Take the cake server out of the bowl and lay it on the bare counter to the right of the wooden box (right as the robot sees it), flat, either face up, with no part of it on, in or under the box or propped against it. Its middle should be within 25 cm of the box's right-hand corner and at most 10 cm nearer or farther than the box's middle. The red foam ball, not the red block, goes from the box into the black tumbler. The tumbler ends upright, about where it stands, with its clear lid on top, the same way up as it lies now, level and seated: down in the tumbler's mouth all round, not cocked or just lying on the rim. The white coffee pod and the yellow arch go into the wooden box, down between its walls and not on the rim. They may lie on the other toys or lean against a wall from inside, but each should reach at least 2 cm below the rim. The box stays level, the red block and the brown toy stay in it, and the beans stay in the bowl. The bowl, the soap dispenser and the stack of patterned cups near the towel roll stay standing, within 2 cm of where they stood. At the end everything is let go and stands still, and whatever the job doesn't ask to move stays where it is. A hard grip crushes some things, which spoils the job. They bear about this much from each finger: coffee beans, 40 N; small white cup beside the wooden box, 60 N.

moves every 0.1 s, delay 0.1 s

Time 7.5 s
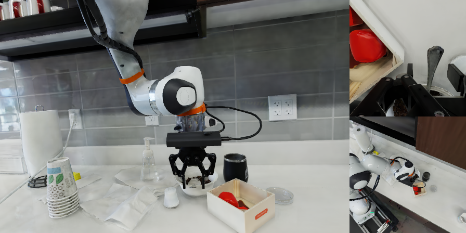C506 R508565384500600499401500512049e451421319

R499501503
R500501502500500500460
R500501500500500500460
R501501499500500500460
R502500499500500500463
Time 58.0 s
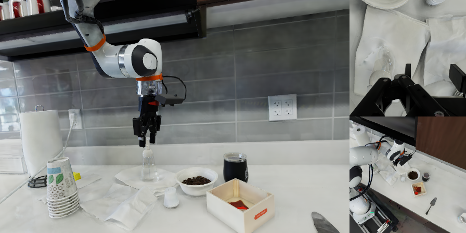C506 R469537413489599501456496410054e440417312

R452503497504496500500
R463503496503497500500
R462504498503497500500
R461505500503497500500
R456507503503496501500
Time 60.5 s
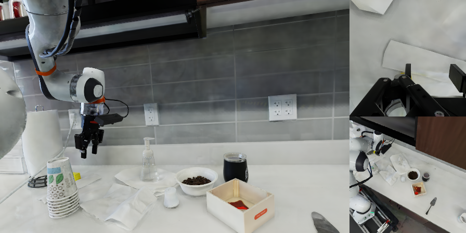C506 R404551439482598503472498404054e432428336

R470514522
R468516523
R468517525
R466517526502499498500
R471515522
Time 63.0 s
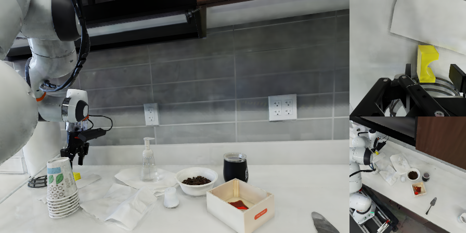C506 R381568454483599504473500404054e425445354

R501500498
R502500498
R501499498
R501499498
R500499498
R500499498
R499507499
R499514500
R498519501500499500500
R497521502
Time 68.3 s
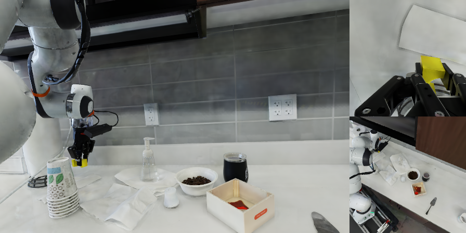C506 R393560452485599509468504405028e428438349

R526485464496505502490
R525488467497506502490
R526488469499507502490
R532487468500508502490
R527488473500507502490
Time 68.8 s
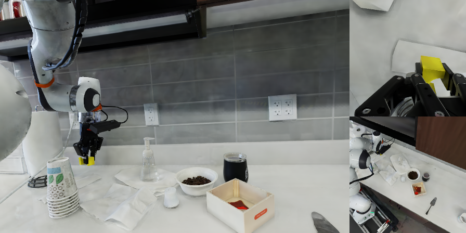C506 R407558441486599507458500409028e432430339

R530487472500507502490
R531487472501508502490
R535488471501509501490
R528489475501507501490
R529489474501507501490
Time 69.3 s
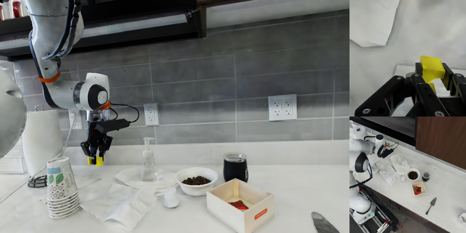C506 R419556433487599508449500414028e434425331

R530489474501508502490
R535489472501509502490
R529490476501507501490
R530490476501507501490
R531491475501508501490
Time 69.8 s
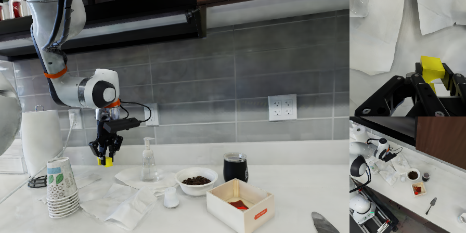C506 R432554424488599509440500420028e436421324

R535491473501509501490
R528491478502507501490
R530491477502507501490
R531491477502508501490
R535492475501509501490
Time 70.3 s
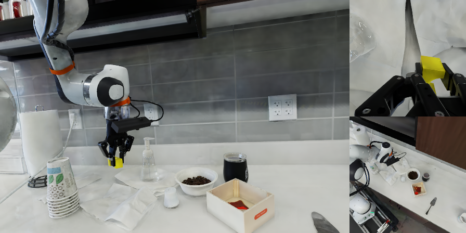C506 R443554417489599511432500426028e437419319

R528493480501507501490
R530493480501507502490
R532493480502508502490
R537493478502509501490
R530494482502507501490
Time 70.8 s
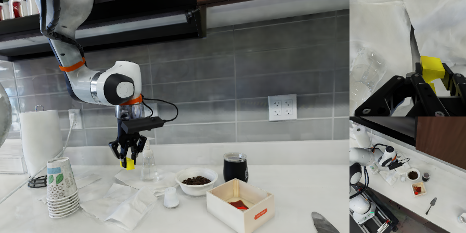C506 R457553410490599512424500435028e438417314

R530494483502507501490
R532494483502507501490
R537494482501508501490
R530495485501507501490
R532495485501507501490
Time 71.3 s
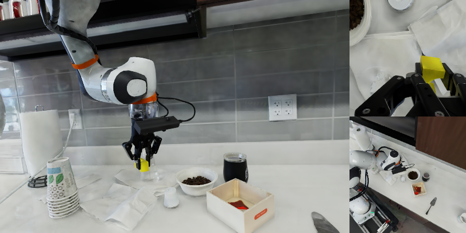C506 R471553403491599513418500443028e440417311

R533496485501508501490
R538496484501509501490
R530496487502507501490
R532496487502507501490
R534496487502507501490
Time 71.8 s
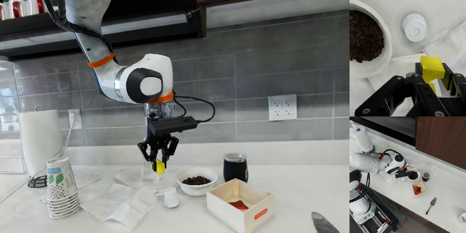C506 R484553397493599514412501452028e442416309

R539497486501508501490
R532497490501507501490
R534498491501507501490
R537498492501507501490
R543499492501508501490
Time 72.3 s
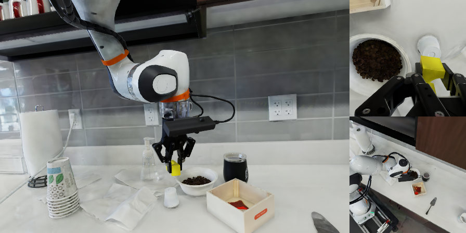C506 R498552390495599515407501463028e445417309

R536500494501507502490
R538501494501507502490
R538502494501507502490
R543502493501508502490
R535502495501507502490
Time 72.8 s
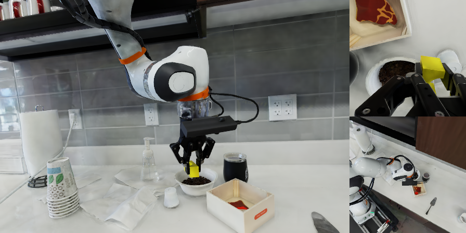C506 R513553385498599516404502473028e448418310

R537502495500507502490
R538502494500507503490
R543501493500508503490
R535501495500507503490
R536501494501507504490
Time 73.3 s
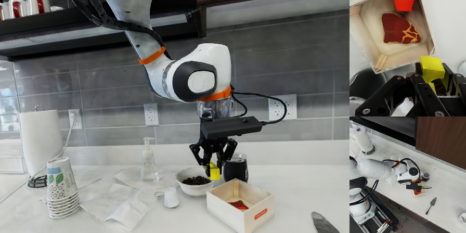C506 R526553380500599516402503483028e453419312

R537502494501508504490
R542502492501508504490
R535501495500506504490
R531513497500505504490
R526523500501505504490
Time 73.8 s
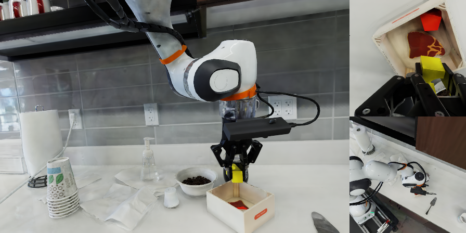C506 R540555375502599516400503494028e459422315

R521527501501504503490
R515531503501502503490
R511530506
R508527509
R506523510
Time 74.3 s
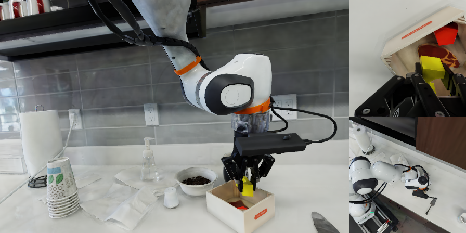C506 R543564373500599515400500497028e464426320

R505518510
R505514510
R505512509
R505511509
R505511509
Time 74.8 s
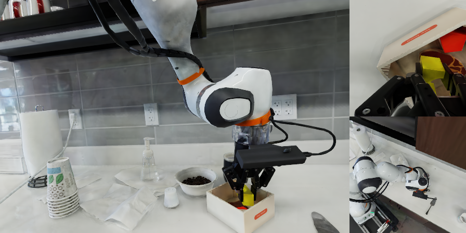C506 R543570373500599515400500497028e467429323

R504509509
R504507509
R504506509
R504504509503499500514
R504502508503499500510
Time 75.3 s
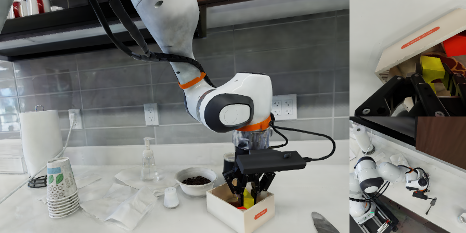C506 R544572374500599515400501496031e468430324

R504501508502500500510
R503501508
R503501508
R503501507
R503501504
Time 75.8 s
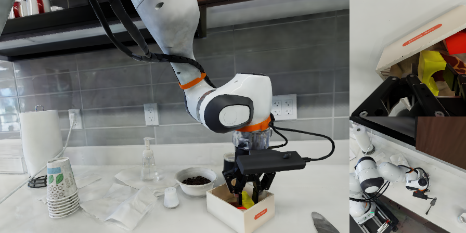C506 R544572375500599516400501497038e469430324

R502501502
hold
hold
hold
hold
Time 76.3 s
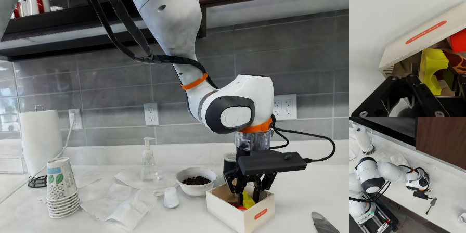C506 R545573376500599517400501497038e468430324

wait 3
R498477500
R498454500
R486445503499502501518
R471444504497505502518
R455460506496507502515
R444478506495509502505
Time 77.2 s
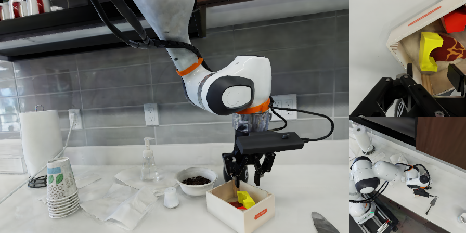C506 R541558380501599517400501499056e462425320

R439492505494510503500
R454498499494508502500
R458499499494508501500
R460498499495509500500
R455498502494510500500
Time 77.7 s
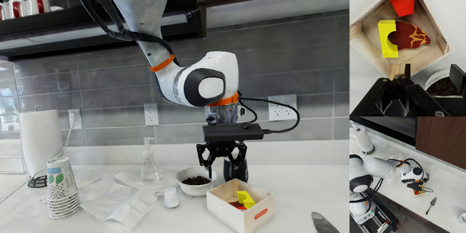C506 R526557384499599512400498507055e455422317

R464497501496508499500
R462496502496508499500
R460496503496509499500
R455497504495510499500
R463497502496508499500
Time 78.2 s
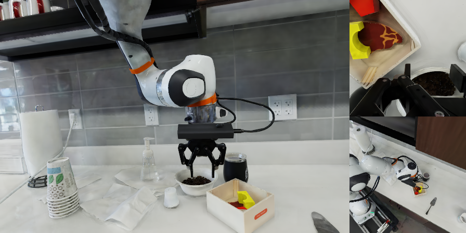C506 R511558389499600507401498516055e450420316

R461497503496508499500
R462497502496509499500
R461497502496509499500
R462497501496508500500
R469501499496507500500
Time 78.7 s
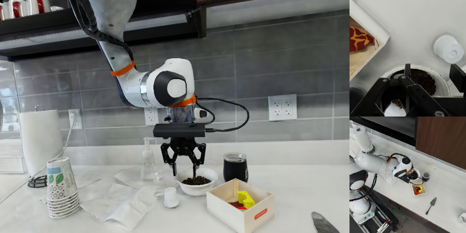C506 R499558393500600504403499524055e447419316

R476505496496505500500
R482507494496504499500
R486508494497504499500
R488509495497504499500
R490509496497503499500
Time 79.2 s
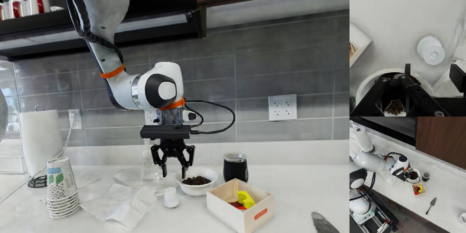C506 R493560394499600502404498528055e446419317

R491510497497503499500
R491510498498503499500
R493509498498503498500
R495507498499503498500
R496505498499502498500
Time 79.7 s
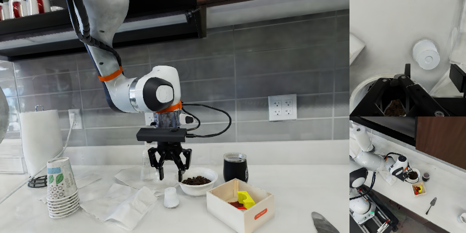C506 R491562394498600501404498529055e446420318

R497504497
R498503497
R498503497
R498503497
R498502498
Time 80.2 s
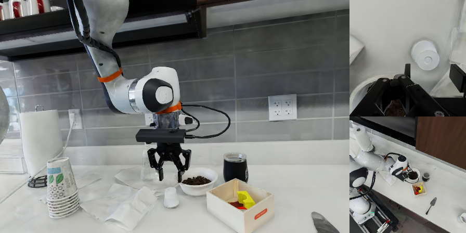C506 R490563394499600500405499530055e446420318

R499501498
hold
hold
R502499499
hold
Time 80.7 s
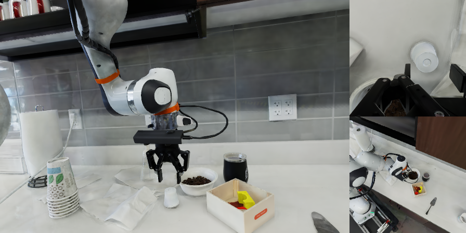C506 R490563393500600500405500531055e446420319

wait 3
R499507500
R499514500
R499519500
R499521500
R499517501
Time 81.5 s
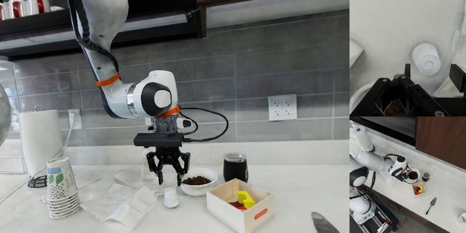C506 R490567392501600500405501530055e446421321

R499514502
R498512503
R498512504
R497512504
R497513504
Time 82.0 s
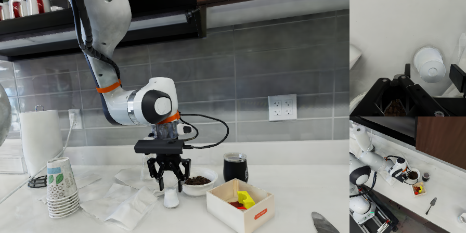C506 R490571392502600499405502530055e447422324

R497511504
R497508504
R498505504
R498503504
R498503504
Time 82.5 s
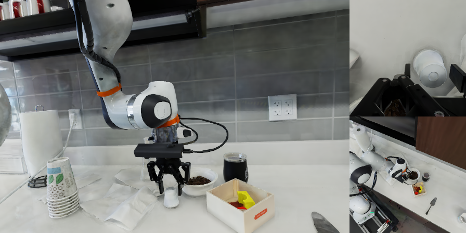C506 R490572392501600499405501531055e448423325

R499503504
R500502503
R502502502
R503501501
R502500500
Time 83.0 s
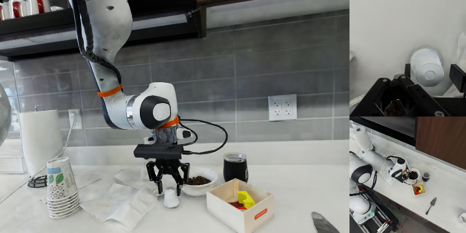C506 R489573393500600500405500530055e448423326

hold
hold
R499499499500500500460
R499499499500500500460
R500499499500500500460
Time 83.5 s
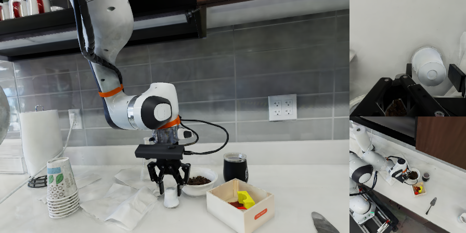C506 R490573393500600500405500530042e448424326

R500499499500500500460
R500499499500500500466
R499499499500500500466
R499499499500500500466
hold
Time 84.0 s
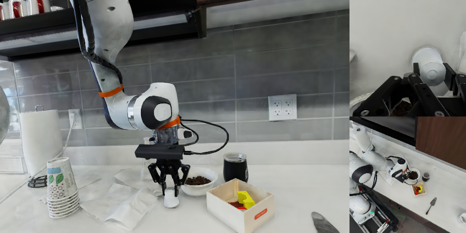C506 R490573393500600500405500530034e448423324

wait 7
R499475499
R499450499
R506435496
R514428491
R527447486499500500490
R537468482
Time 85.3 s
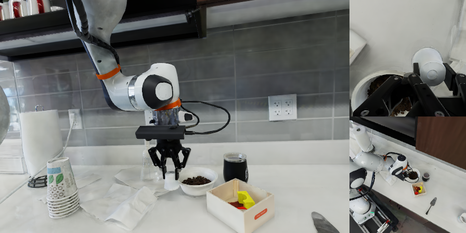C506 R493555393500600502404499529034e445419315

R545487480497498500490
R538499484496498500490
R539502486496497500490
R542503488496497500490
R547503487496496500490
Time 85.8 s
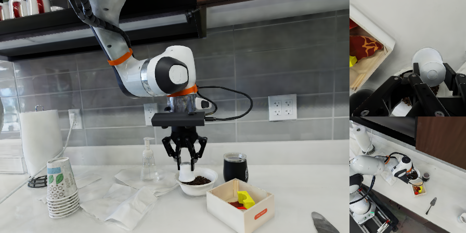C506 R507551386501600503404500528034e446417310

R541503490496497500490
R543503489497497501490
R544503490497497501490
R548503489497497501490
R541503491497498502490
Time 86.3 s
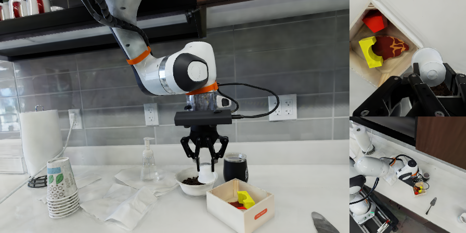C506 R521550381502600502403501524034e450419312

R538513492497498502490
R535522493498498502490
R529524495498498502490
R521530498
R514531502
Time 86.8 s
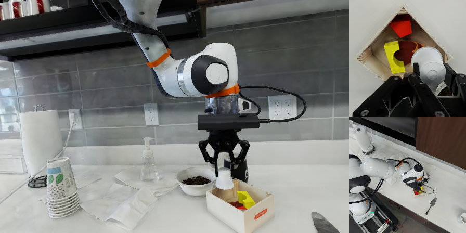C506 R530555377499600501403499522034e455421316

R509530504
R507527505
R506523506
R506519506
R507517505
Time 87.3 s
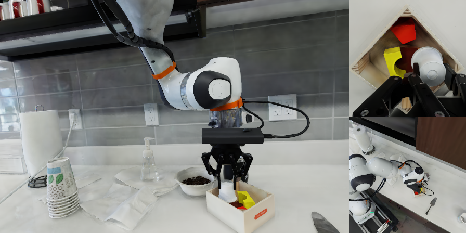C506 R531563377499600500402499522034e458424321

R507516504
R507515504
R506515504
R506513504
R506510504
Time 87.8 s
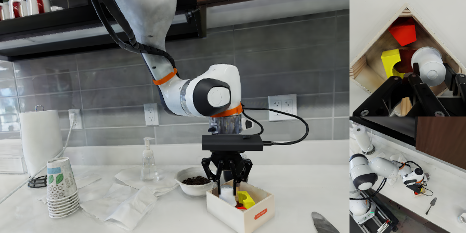C506 R530567377499600500402499522034e459426323

R507508504
R507506504
R507505504
R506505503
R505504503
